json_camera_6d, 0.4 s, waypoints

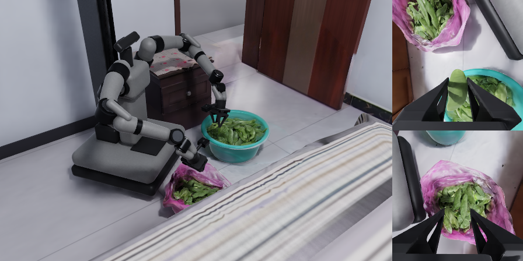R 7 167 1656, 21 50 84, 83 36 -42, 53. L 112 -32 1899, -12 96 25, -59 -27 76, 37. Camera 1346, 0 -83 -56
{"right": {"position": [0.007, 0.167, 1.656], "rotation": [0.517, -0.786, 0.340, 0.830, 0.363, -0.424], "gripper": 0.053}, "left": {"position": [0.112, -0.032, 1.899], "rotation": [-0.797, 0.059, -0.601, -0.592, -0.273, 0.758], "gripper": 0.037}}

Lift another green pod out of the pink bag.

{"right": {"position": [0.022, 0.209, 1.697], "rotation": [0.673, -0.423, 0.608, 0.735, 0.473, -0.486], "gripper": 0.054}, "left": {"position": [0.146, -0.047, 2.007], "rotation": [-0.811, 0.363, -0.458, -0.580, -0.411, 0.703], "gripper": 0.034}}
